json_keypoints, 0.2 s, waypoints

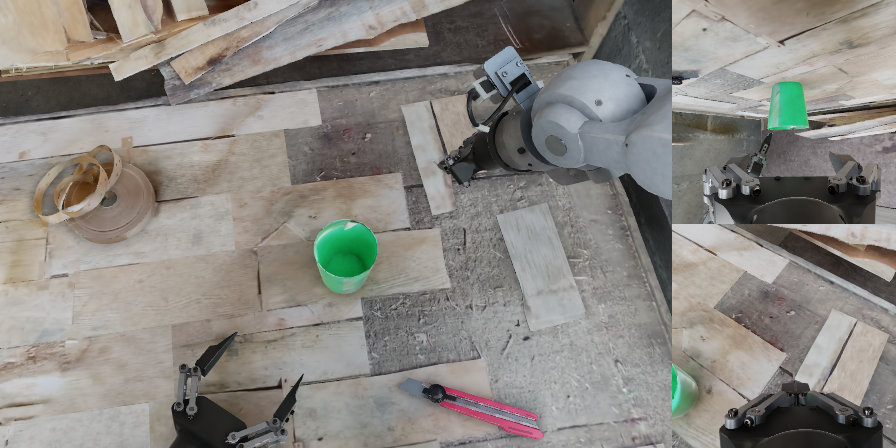R 581 -137 94, 36 27 -89, 62 -79 1, 1. L 331 96 131, 79 -56 -26, 58 82 0, 89. Camera 156 31 857, 42 -3 -91, -6 -100 0
{"right": {"points": [537.7, -169.6, 201.2, 574.4, -128.8, 94.0, 587.5, -145.5, 94.2]}, "left": {"points": [236.0, 163.0, 162.4, 362.1, 140.7, 131.2, 299.3, 51.6, 131.7]}}

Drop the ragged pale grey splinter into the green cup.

{"right": {"points": [496.8, -120.9, 223.6, 535.5, -81.1, 116.7, 547.1, -97.4, 116.7]}, "left": {"points": [236.0, 162.9, 162.5, 362.4, 140.9, 131.4, 299.2, 51.1, 131.9]}}
